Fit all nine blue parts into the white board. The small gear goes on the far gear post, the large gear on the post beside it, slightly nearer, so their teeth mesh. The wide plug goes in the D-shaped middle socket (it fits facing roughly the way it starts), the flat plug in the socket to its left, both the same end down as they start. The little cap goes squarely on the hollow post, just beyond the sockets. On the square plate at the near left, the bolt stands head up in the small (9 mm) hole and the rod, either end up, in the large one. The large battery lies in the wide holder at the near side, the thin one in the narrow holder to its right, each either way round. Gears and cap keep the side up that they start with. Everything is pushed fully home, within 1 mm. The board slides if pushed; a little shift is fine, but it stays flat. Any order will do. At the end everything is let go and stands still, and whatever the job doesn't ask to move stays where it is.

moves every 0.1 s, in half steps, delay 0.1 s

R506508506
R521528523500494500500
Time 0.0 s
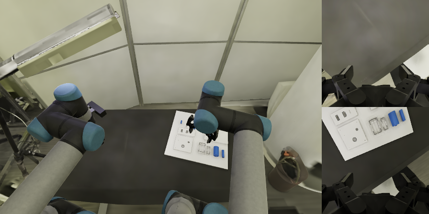C545 R543672361497600495578500438085 L421666357502600502578500437085

R545560547502486500500
R574598569502478500500
R601638582504470500500
R623672587504464498500
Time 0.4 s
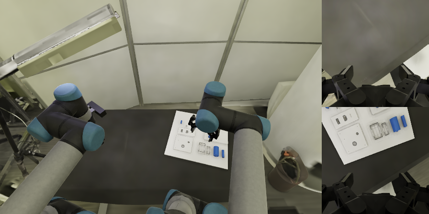C545 R548678366497600496581500441085 L421666357502600502578500437085

R637698580504460498500
R609660555502468498500
R610668541502466498500
R607670524502466498500
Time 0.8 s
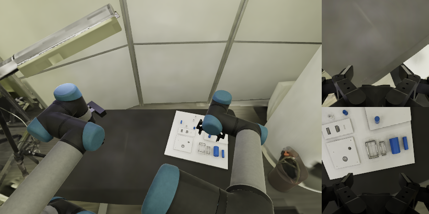C545 R562698376498600498589501454085 L421666357502600502578500437085

R607676512502464498500
R600670500502464498500
R585650491502468498500
R561616486500476498500
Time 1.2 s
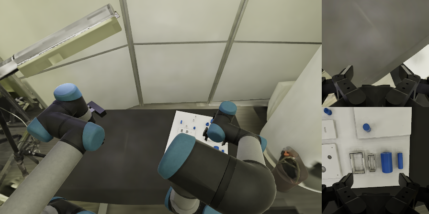C545 R575718379499600500595500468085 L421666357502600502578500437085

R539578486500484498500
R521548487498490500500
R509526490
R502516492
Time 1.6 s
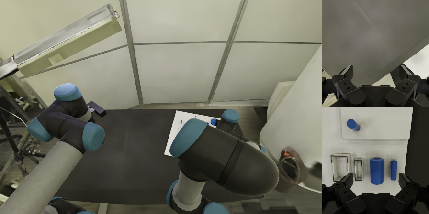C545 R582728378500600500597500475085 L421666357502600502578500437085

R500510494
R498508494
R498506494
R498504496
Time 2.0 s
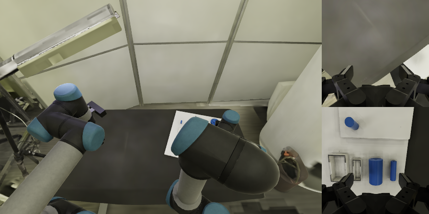C545 R582729378500600500597500476085 L421666357502600502578500437085

hold
hold
hold
hold
R500504500502500500460
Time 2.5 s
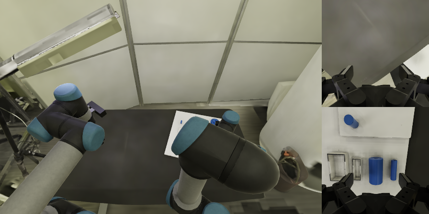C545 R582730377500600499597500476085 L421666357502600502578500437085

R498510500502500500460
R498516500502500500460
R498522500
R500524502500500500468
